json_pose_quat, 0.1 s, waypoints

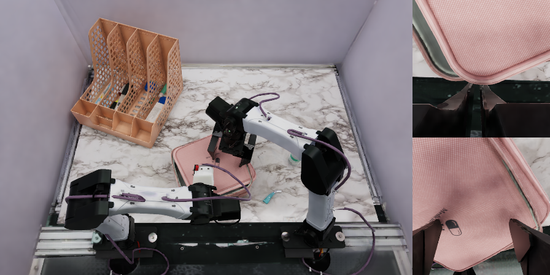R 245 -33 108, 10 -1 -100, -29 -96 -1, 88. L 77 58 81, 49 2 -87, 4 -100 -1, 11. Camera -172 50 968, 50 -1 -87, -1 -100 1
{"right": {"position": [0.245, -0.033, 0.108], "rotation": [0.000, -0.988, 0.145, -0.050], "gripper": 0.088}, "left": {"position": [0.077, 0.058, 0.081], "rotation": [0.008, -0.967, -0.018, -0.255], "gripper": 0.011}}

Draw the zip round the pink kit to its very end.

{"right": {"position": [0.242, -0.050, 0.082], "rotation": [-0.044, -0.989, 0.140, -0.036]}, "left": {"position": [0.103, 0.029, 0.073], "rotation": [0.053, -0.943, -0.093, -0.316], "gripper": 0.001}}
